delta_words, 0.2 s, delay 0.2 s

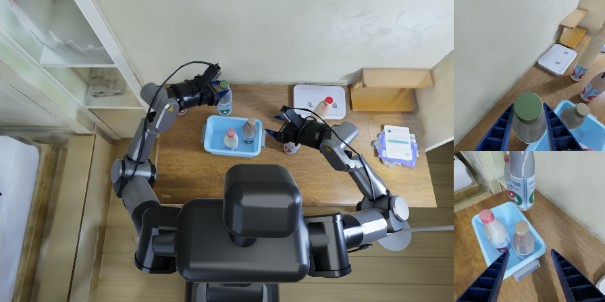R 171 991 425, -63 61 47, 59 -1 81, 59. L -17 912 540, 69 51 52, 60 0 -80, 38. Camera 1261, 0 95 30, 100 0 0

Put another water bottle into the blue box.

R right 103 down 5 near 29 tipnear 1 cw 5 open 12 L left 14 up 6 near 67 tipaway 1 cw 3 close 38
